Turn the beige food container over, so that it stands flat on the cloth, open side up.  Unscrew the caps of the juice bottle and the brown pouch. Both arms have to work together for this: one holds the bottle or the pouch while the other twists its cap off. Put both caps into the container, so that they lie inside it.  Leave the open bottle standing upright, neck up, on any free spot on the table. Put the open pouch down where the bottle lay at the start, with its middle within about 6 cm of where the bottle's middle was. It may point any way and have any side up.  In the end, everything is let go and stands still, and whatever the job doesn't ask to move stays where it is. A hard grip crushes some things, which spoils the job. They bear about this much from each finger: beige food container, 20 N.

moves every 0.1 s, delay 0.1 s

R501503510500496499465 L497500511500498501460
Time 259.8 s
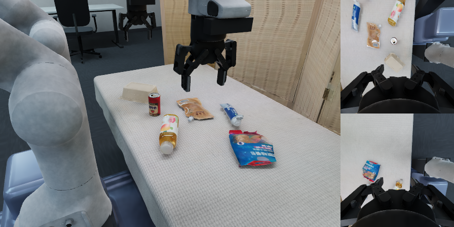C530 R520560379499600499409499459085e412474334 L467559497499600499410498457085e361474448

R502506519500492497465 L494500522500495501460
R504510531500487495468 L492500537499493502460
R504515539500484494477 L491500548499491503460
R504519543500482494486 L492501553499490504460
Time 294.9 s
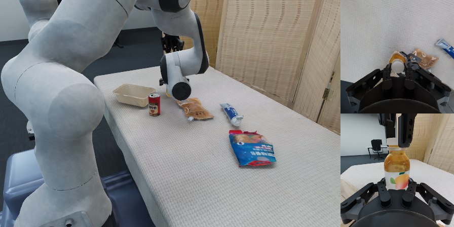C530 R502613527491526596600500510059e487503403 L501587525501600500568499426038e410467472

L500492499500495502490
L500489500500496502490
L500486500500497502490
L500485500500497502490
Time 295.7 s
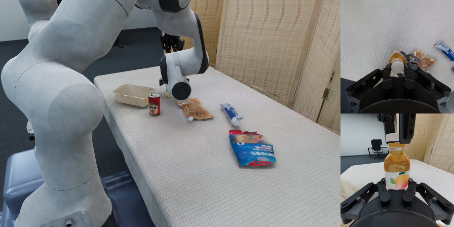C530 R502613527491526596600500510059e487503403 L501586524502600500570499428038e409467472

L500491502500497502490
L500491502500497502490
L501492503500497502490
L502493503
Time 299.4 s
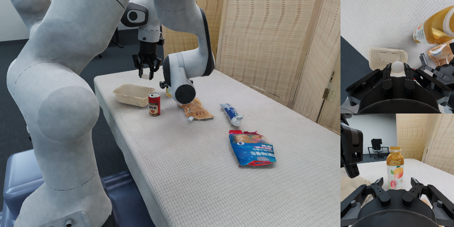C530 R505610512491526596600499510083e489495395 L470603507488599498595511471038e397465466

R506491470504499494473 L471526499501492499490
R511493472505499491482 L481529499501495499490
R514493473506499487491 L489534500501497499490
R518493473507498484500 L494539500
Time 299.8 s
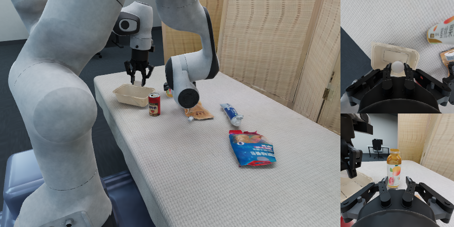C530 R508608505492523597599491510055e489492391 L462610507488599498597512480038e399466467

R520494472508498482500 L496543499
R521494472508498482500 L497541499
R521494472508499481500 L498537500
R520494472509499481500 L499530501
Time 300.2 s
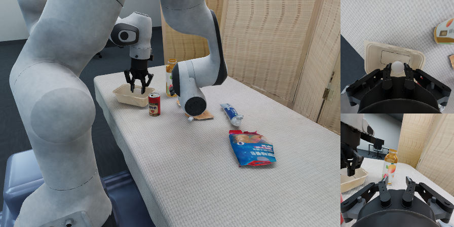C530 R515607499494518598596473511055e491492389 L461621507488599498597512480038e408467472

R518494472509498481500 L500523502
R517495469509498480500 L501514503
R516496467509498479500 L501508503
R514497464510498478500 L501504503501499498514
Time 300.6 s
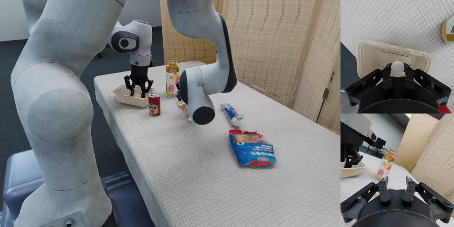C530 R522605492494511599588454510055e493493386 L460627506487599497597512480038e415469476

R512497462510498477500e515505485 L501502503501499498512
R511498460511498477500 L500487503501499498512
R510498458511499477500 L500472502500499499506
R506499467509500483500 L499470502
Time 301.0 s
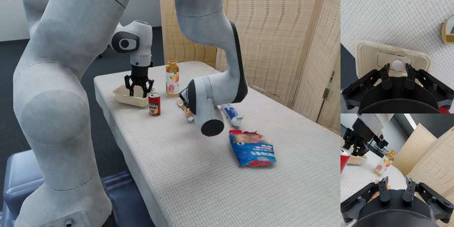C530 R526604482493503600575434507055e497493382 L461627507488599498597512481050e414469476

R505499468509500484500 L500459500
R503498469509499482500 L501452498500500499500
R502497473508499484500 L500457497
R505498470508499484500 L510458494499502498482
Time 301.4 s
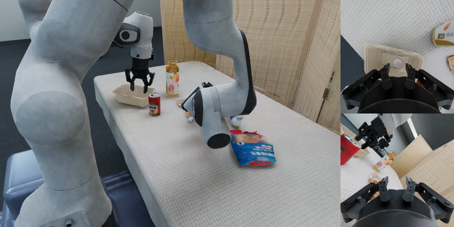C530 R528603474491496600562422502055e500495379 L462618508488599499598512481050e406467471

R506497467509499482500 L519460492499503498482
R505498470508499484500 L521468490498504499486
R505499470508500485500 L530473486498505499500
R504499471508500485500 L535479483497505499500
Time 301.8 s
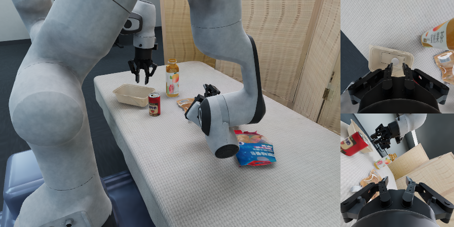C530 R530602465488491599548412498055e503496376 L467607509490599501597510480032e399465466

R503498471508499484500 L540482481497506499500
R503498470509499483500 L543486478497506499500
R503498470509499483500 L545490476496506499500
R503498471509499483500 L544493475496505500500
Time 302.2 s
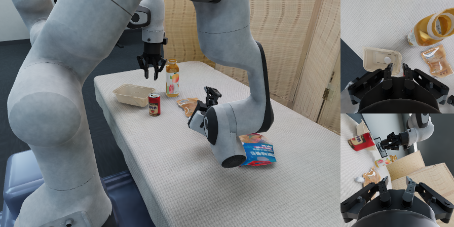C530 R531601457485486598534406492055e505497373 L479601505493600502596508474032e400466465

R501499472509499483500 L543496471496505500500
R500499472509499483500 L543498469497505500500
R498499472509499483500 L542499466497505500500
R499499479507500488500 L530500474497503501500
